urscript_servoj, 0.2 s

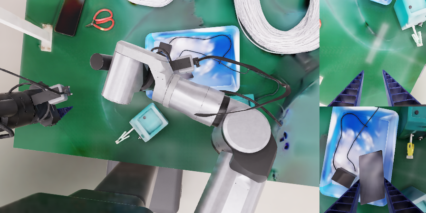R joints -77 -36 69 -93 -61 102 53, 388 -150 125, 14 -40 -91, -94 -34 1, 46. L joints -35 81 -38 -140 72 66 86, 273 170 167, 17 -33 -93, -90 -44 -1, 41. Camera 310 -166 868, -3 7 -100, 10 -99 -7
servoj([-1.3447, -0.6317, 1.2123, -1.6239, -1.0614, 1.7838, 0.9239]) # right
rq_move(141) # right
servoj([-0.6073, 1.4086, -0.6581, -2.4388, 1.2550, 1.1587, 1.5067]) # left
rq_move(154) # left

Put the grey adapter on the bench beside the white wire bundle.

servoj([-1.3221, -0.7929, 1.1952, -1.7365, -1.0688, 1.7506, 0.8300]) # right
rq_move(255) # right
rq_move(152) # left
